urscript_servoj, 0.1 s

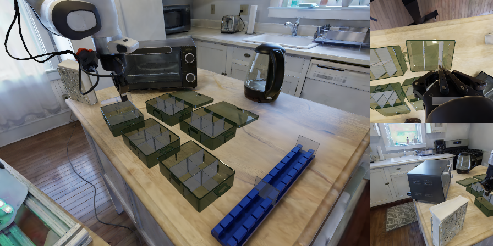R joints -56 -6 54 -152 14 150 13, 439 -23 86, 7 2 -100, 44 90 5, 2. Camera 9 -560 384, 71 45 -54, 52 -85 -4
servoj([-0.9730, -0.1064, 0.9377, -2.6451, 0.2429, 2.6262, 0.2247])
rq_move(249)

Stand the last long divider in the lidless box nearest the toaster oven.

servoj([-0.9725, -0.1111, 0.9377, -2.6519, 0.2433, 2.6301, 0.2245])
rq_move(255)
